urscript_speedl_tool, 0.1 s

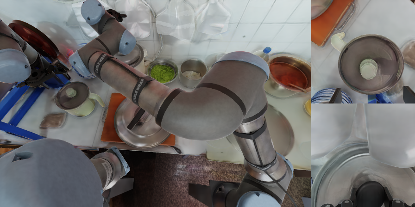R -202 537 623, 4 88 47, 100 0 -8, 42. L -451 507 377, -4 99 12, -81 4 -58, 88. Camera 766, -3 89 46, 100 3 0

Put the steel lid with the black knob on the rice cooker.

speedl(in_tool([-0.001, 0.000, 0.003, 0.00, 0.00, 0.00]), a=5) # right
rq_move(52) # right
speedl(in_tool([0.000, 0.000, 0.000, 0.00, 0.00, 0.00]), a=5) # left
rq_move(0) # left
